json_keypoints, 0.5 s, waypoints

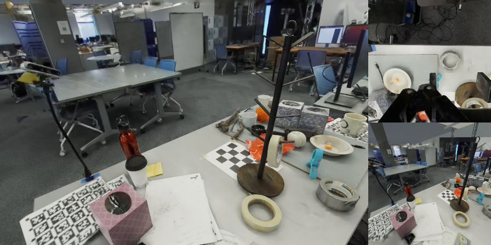R 337 -173 479, -1 -12 -99, 9 99 -12, 57. Camera 440 469 542, 70 -55 -46, -64 -77 -6
{"arm": {"points": [338.5, -158.9, 597.8, 333.6, -211.2, 483.3, 340.5, -135.1, 474.1]}}

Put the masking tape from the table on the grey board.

{"arm": {"points": [457.1, -64.7, 453.8, 471.0, -106.4, 336.5, 445.9, -38.9, 331.7]}}
